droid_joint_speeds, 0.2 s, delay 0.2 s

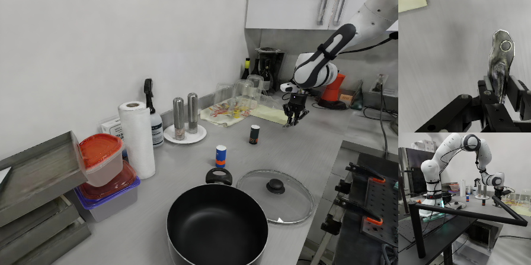R joints -53 42 15 -108 -19 149 -102, 487 -380 69, 0 0 -100, -97 25 0, 21. Camera 246 656 523, 56 -68 -48, -77 -64 1

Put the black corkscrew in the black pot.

[0.01, 0.00, 0.00, 0.00, 0.01, 0.00, 0.00, 1.00]
